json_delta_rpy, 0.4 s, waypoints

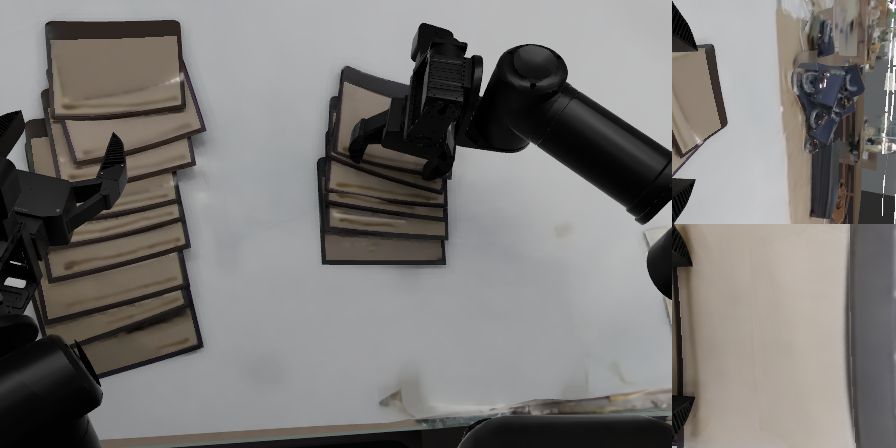R 491 -68 14, -10 3 -99, -24 -97 -1, 94. L 472 338 196, 93 -24 -29, -24 -97 3, 94. Camera 151 198 863, 28 -20 -94, -6 -98 19

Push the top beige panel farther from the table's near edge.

{"right": {"position": {"x": -14.5, "y": 3.6, "z": 9.3}, "rotation": {"roll": -0.1, "pitch": 0.0, "yaw": 1.3}}}
